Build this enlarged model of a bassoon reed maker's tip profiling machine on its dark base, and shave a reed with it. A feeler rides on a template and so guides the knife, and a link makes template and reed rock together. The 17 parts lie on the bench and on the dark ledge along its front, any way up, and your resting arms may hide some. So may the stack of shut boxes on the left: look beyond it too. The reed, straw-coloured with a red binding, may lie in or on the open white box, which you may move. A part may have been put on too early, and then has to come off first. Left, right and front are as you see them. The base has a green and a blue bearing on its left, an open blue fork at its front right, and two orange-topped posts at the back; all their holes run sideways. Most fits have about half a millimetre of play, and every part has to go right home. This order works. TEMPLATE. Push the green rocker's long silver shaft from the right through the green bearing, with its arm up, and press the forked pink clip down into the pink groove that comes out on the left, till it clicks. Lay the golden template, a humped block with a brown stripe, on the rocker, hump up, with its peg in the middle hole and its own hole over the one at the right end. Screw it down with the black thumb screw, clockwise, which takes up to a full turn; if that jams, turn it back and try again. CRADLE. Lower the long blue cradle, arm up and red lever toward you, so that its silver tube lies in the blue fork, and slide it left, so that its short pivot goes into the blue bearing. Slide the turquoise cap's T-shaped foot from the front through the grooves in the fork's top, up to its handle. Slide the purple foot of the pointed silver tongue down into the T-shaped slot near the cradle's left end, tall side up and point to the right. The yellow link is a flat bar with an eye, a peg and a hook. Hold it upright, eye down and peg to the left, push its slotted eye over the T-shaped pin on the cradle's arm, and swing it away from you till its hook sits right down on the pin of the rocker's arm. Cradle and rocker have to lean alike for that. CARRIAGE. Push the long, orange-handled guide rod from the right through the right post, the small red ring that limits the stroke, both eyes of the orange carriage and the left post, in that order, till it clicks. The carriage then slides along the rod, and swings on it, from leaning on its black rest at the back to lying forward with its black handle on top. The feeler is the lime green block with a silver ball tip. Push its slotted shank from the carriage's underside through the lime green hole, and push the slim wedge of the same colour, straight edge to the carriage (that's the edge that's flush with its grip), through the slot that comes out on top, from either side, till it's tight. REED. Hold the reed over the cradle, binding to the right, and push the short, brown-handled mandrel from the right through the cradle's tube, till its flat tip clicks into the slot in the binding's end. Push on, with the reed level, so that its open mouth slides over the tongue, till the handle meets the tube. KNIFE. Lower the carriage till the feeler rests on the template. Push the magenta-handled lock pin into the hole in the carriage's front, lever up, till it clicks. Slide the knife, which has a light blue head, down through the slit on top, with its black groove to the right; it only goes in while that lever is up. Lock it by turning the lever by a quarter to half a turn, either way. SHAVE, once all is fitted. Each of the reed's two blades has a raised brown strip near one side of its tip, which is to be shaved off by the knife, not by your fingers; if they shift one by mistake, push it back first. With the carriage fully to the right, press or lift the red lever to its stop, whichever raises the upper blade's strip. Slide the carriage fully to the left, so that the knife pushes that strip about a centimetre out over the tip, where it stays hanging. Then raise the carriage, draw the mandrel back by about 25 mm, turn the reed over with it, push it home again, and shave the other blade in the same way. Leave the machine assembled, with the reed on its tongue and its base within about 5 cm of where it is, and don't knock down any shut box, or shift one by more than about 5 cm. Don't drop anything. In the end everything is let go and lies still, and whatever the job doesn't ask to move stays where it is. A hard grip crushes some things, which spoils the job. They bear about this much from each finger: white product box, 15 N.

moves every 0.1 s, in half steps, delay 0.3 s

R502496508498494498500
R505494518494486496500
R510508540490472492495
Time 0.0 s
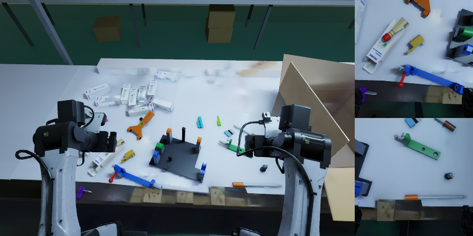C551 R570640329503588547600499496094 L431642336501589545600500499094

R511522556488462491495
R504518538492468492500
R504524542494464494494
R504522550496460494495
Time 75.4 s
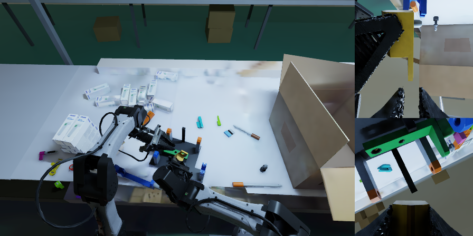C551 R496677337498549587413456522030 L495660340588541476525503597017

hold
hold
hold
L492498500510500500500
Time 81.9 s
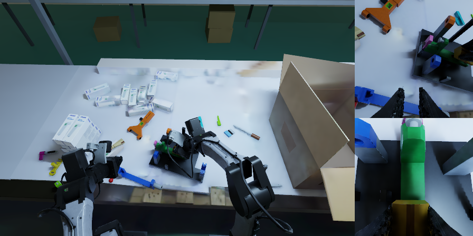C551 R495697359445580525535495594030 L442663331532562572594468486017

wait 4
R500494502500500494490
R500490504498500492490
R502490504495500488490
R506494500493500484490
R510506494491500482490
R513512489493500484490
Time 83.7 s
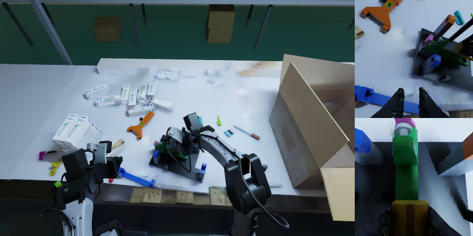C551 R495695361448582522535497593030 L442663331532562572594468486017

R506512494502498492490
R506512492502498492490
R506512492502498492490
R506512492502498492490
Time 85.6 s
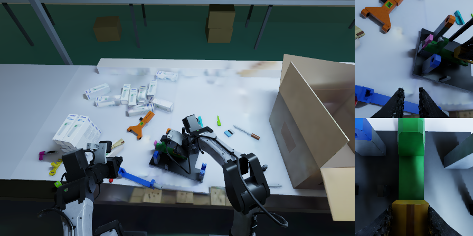C551 R496698359452585521534497594030 L442663331532562572594468486017

R496494502
R496496502
R496496502
R494492504
R494490506
R494490506
R494490506
R494490506
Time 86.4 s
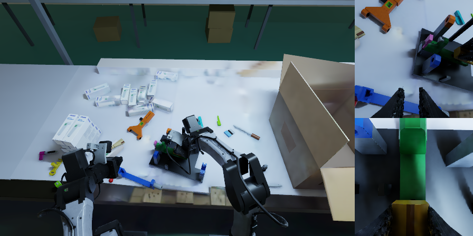C551 R496699359452585520534497594030 L442663331532562571594468486017

R494492504
R494492502
R496494500
R496494500
R498496500
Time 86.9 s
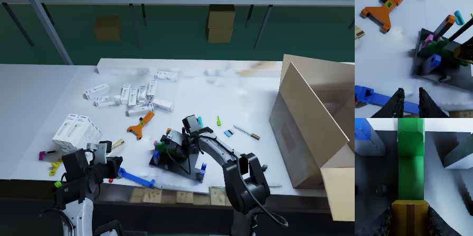C551 R496698359451585521534496594030 L442663331532562572594468486017

R498496500
hold
hold
hold
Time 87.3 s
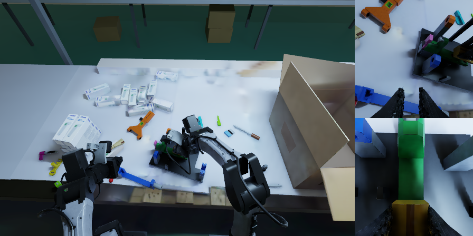C551 R496698360450584521534496594030 L442663331532562572594468486017

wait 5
R500500502
R500502502
R500504502
R500506504
R500506502
R500506502
R502506500
R502506500
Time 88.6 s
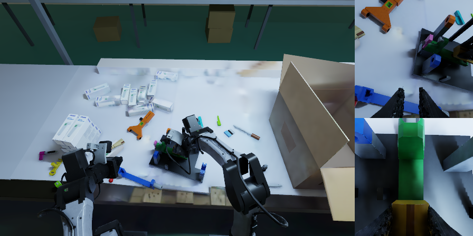C551 R495698360450584521533496594030 L442663331532562572594468486017

R502506500
R502506500
R502506500
R502506500
R502506500
R502506500
R502506498
R502506498
R502506498
R502508498
R502510498
R500510498
R500510498
R500510498
R502512498
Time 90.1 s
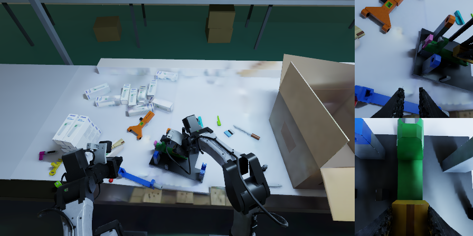C551 R495698360450584522533496594030 L442663331532562572594468486017

R502512498
R500512500
R500512500
R500512500
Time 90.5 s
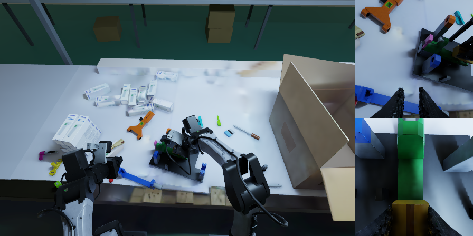C551 R495699360450584522533496594030 L442663331532562572594468486017

R502514498496498498490
R502514498
R500516498
R500512498
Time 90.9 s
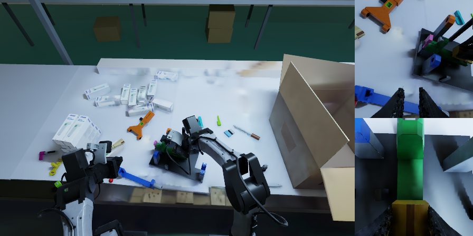C551 R495699360450584522533495594030 L442663331532562572594468486017

R500512498
R502512496
R502512496
R502512496
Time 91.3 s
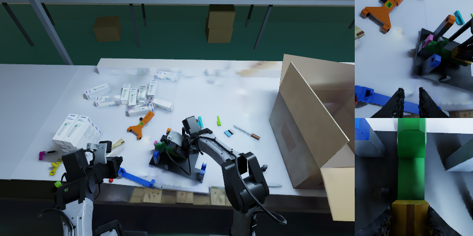C551 R495700360450584521533496594030 L442663331532562572594468486017

R500510498
R500510498
R500510498
R502508498
R502506498
R502504496
R500502496
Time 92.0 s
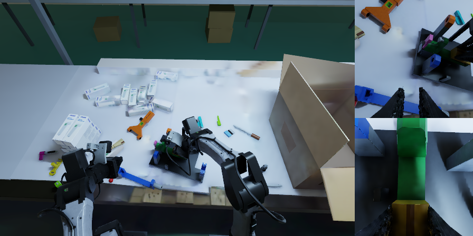C551 R495701360450584521532496595030 L442663331532562572594468486017

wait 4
R502506498
R504510496
R504516496498502496490
R504518494
R504516496
R506514496
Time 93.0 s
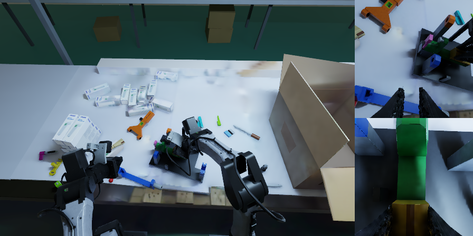C551 R495702360450584521532496595030 L442663331532562572594468486017

R506516496
R506516496
R506514496
R506516496
R506514496
R506514496
R506514496
R506514496
R506514496
R506514496
R506514496
R504508498500502498490
R502504500
R502504500500500498521
R502504500500500498521
R502504500500500498519
R500494504
R498484508
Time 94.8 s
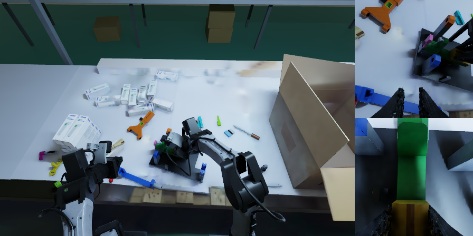C551 R495703359450584520532496595040 L442663331532562572594468486017

R498484508
R506470504
R516456501
R524442497
R528426493506500502500
R522428499508500504500
